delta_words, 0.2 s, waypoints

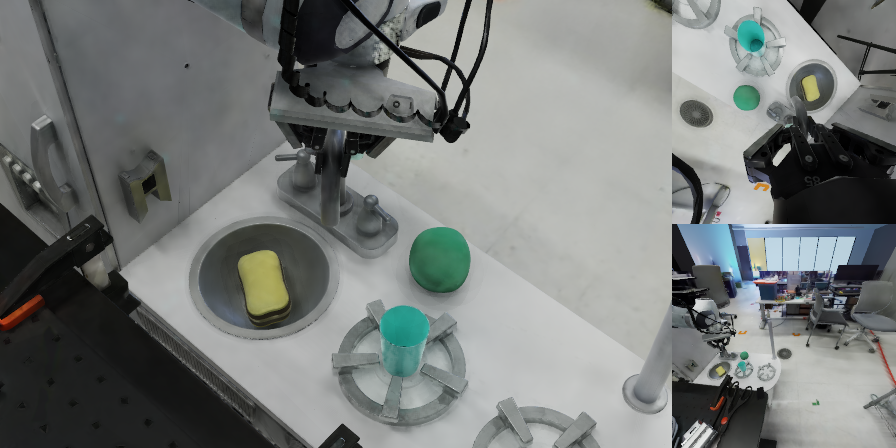R -4 734 658, -11 99 1, -99 -11 7, 20. Camera 885, 0 79 62, 100 0 0

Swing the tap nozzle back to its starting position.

R right 20 away 3 ccw 20 tipleft 1 close 20
